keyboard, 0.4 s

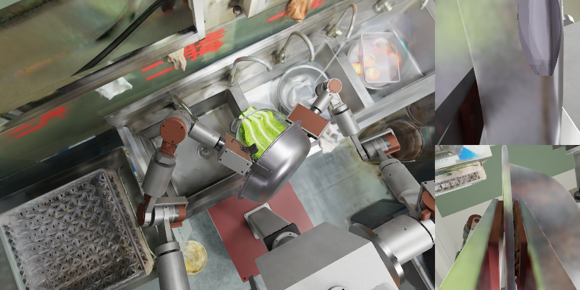R 303 983 124, -60 10 -80, 75 -29 -60, 5. L 148 733 11, 85 22 -47, -1 -90 -44, 17. Camera 1179, 0 99 12, 100 0 0

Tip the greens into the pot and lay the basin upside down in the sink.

R> a2 s3 x5 L> d1 r3 s1 k1 j1 x16
